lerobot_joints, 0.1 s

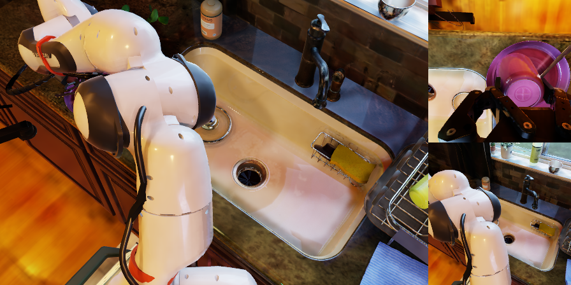R joints 44 37 27 -92 -19 122 73, 278 625 95, -1 -2 -100, -4 100 -2, 62. Camera -97 -155 1084, 40 35 -85, 66 -75 0
{"j1.pos": 44.0, "j2.pos": 36.7, "j3.pos": 26.8, "j4.pos": -91.8, "j5.pos": -19.3, "j6.pos": 122.2, "j7.pos": 73.1, "grip.pos": 69}

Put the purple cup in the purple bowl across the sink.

{"j1.pos": 44.8, "j2.pos": 38.8, "j3.pos": 26.0, "j4.pos": -91.2, "j5.pos": -20.7, "j6.pos": 125.0, "j7.pos": 73.9, "grip.pos": 24}
